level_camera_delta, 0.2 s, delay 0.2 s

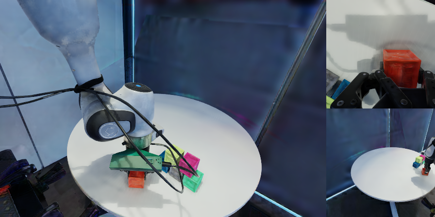R -51 478 357, 0 100 0, -100 0 0, 54. Camera 509, 4 47 88, 100 -9 0

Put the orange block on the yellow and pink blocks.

R506415501500496500459
